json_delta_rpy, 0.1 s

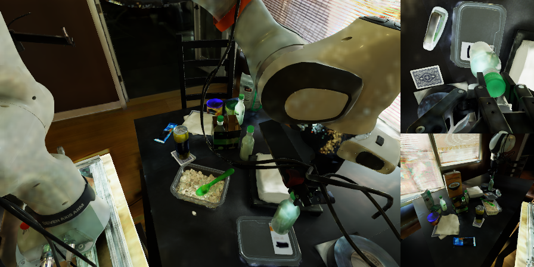R 458 -297 233, -2 -1 -100, 47 88 -1, 25. Camera 151 -395 629, 39 65 -65, 85 -52 -1

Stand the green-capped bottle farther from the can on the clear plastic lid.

{"arm": {"position": {"x": -0.2, "y": -0.1, "z": -8.2}, "grip": 0.00}}
